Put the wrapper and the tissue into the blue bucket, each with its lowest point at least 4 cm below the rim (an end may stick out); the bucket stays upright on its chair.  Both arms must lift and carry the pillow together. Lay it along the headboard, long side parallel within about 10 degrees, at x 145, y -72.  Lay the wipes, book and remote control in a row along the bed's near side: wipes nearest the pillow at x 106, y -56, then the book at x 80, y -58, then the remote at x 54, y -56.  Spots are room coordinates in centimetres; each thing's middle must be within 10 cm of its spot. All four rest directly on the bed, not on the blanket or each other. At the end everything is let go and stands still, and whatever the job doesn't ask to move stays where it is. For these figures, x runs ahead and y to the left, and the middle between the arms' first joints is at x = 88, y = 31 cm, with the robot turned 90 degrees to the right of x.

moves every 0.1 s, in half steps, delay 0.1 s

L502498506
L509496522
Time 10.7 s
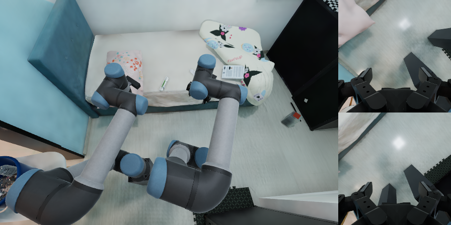C562 R536698375500600498580499440085 L439699365500600499579499438085

L517492549500498500500
L527490578502496499500
L536492602502494499500
L544498627502492499500
L553508649500492500500
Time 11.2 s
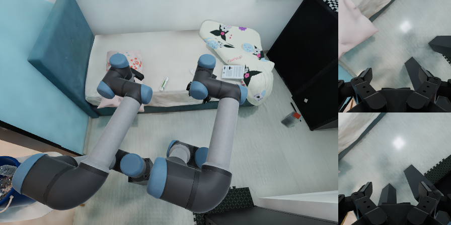C562 R536698375500600498580499440085 L444697381501600500580499440085

L558520668502490499500
L564536683502490499500
L569556694502490499500
L572580702502490499500
L571604704502488499500
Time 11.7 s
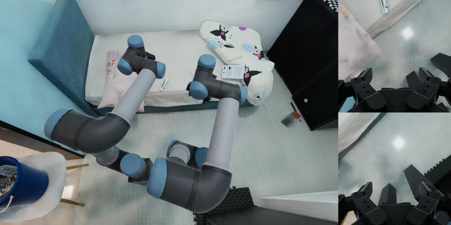C562 R536698375500600498580499440085 L458704421502600502584500446085

L571628700504488499500
L568650692502488499500
L563668679502490499500
L557684665502490499500
L551694645502490499500
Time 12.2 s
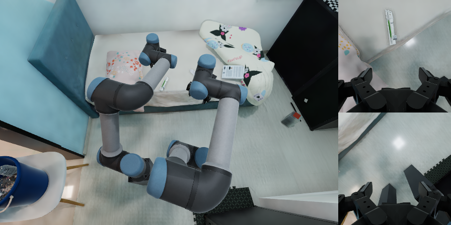C562 R536698375500600498580499440085 L475739469503600505589500455085

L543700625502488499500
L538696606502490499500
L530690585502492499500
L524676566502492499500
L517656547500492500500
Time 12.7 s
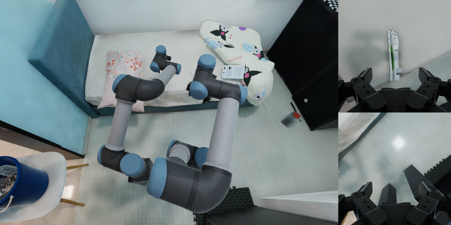C562 R536698375500600498580499440085 L484781493503600508592500461085

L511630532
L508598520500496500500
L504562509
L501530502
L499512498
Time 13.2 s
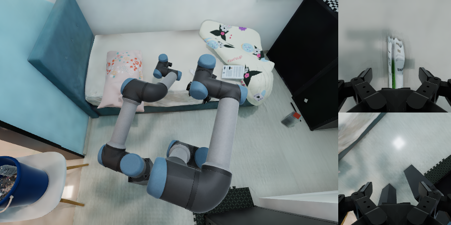C562 R536698375500600498580499440085 L485800498503600508594500465085

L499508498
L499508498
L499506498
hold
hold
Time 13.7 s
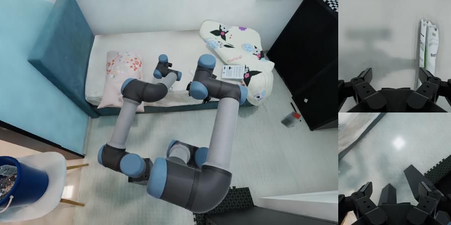C562 R536698375500600498580499440085 L485801498503600508594500465085

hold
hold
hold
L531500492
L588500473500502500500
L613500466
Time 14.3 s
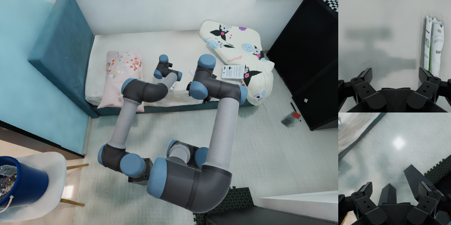C562 R536698375500600498580499440085 L488801497503600508594500465085

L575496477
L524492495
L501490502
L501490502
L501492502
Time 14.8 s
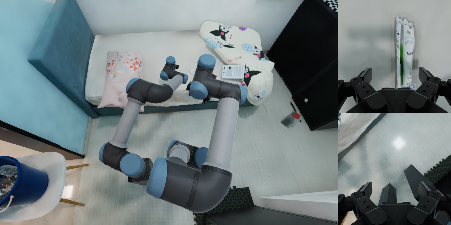C562 R536698375500600498580499440085 L500802493503600508593500464085

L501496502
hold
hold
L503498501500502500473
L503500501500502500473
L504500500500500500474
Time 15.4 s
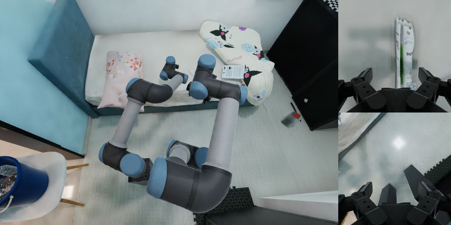C562 R536698375500600498580499440085 L500801493503600508593500463077

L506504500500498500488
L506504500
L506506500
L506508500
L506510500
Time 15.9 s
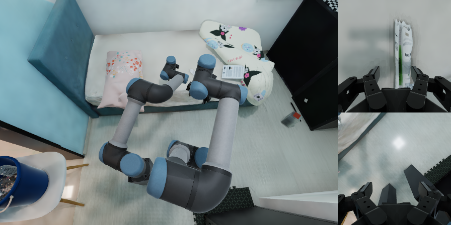C562 R536698375500600498580499440085 L501801493503600508593500464058

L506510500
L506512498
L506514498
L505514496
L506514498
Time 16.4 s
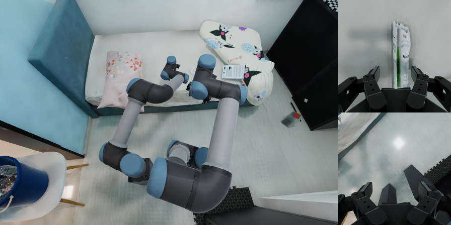C562 R536698375500600498580499440085 L503801494503600509593500464058

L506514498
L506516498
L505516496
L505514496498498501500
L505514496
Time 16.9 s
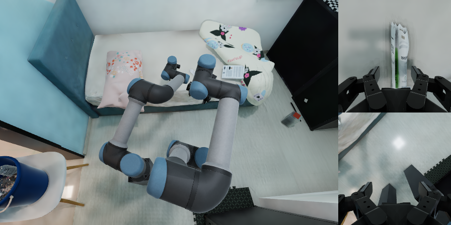C562 R536698375500600498580499440085 L504801494503600509593500464058

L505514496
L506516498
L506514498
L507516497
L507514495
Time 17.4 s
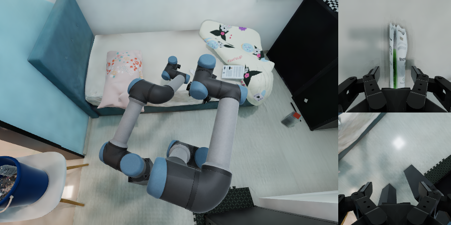C562 R536698375500600498580499440085 L505802494503600509594500465058

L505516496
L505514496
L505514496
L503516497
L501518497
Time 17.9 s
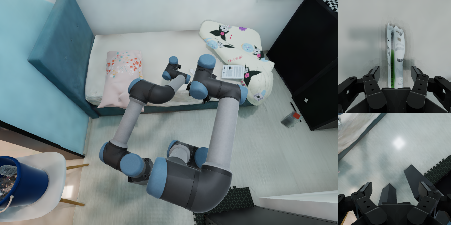C562 R536698375500600498580499440085 L506802494503600508594500465058

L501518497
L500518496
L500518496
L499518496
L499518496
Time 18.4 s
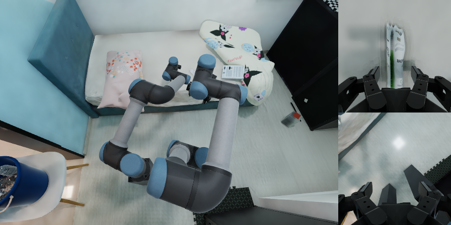C562 R536698375500600498580499440085 L506804494503600508594500465058

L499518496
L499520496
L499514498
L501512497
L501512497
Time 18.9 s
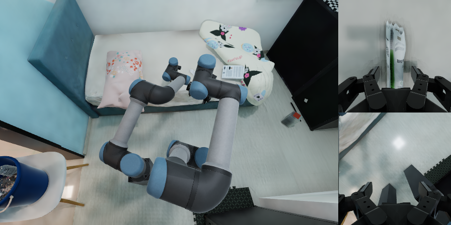C562 R536698375500600498580499440085 L506806494503600508594500465058

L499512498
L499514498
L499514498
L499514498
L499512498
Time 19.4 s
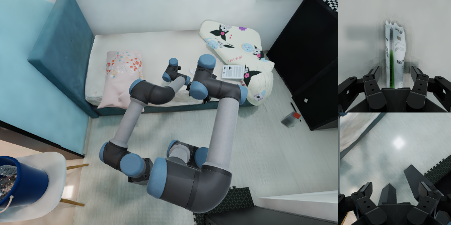C562 R536698375500600498580499440085 L506807494503600508594500465058

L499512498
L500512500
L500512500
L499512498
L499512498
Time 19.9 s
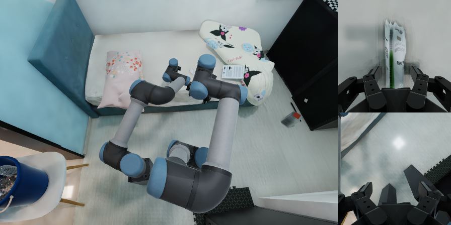C562 R536698375500600498580499440085 L506808494503600508594500465058

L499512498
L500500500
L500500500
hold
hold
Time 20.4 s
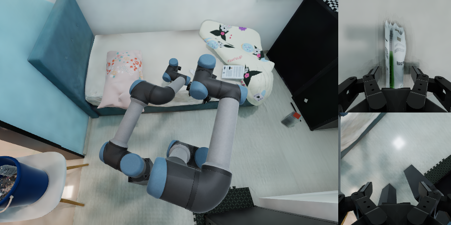C562 R536698375500600498580499440085 L506808494503600508594500465058

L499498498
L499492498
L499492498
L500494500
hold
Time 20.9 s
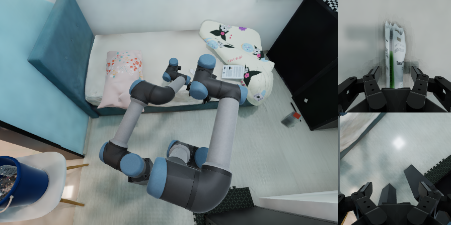C562 R536698375500600498580499440085 L506807494503600508594500465058

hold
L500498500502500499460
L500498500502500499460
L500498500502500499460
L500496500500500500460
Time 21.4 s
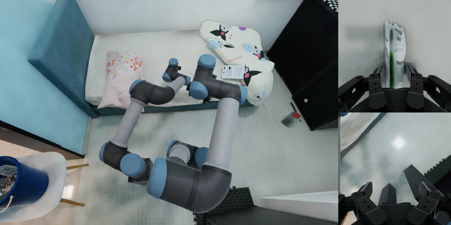C562 R536698375500600498580499440085 L506807494503600508594500465033

L500498500500500500467
L500498500500500500467
L501498502500500500467
hold
hold
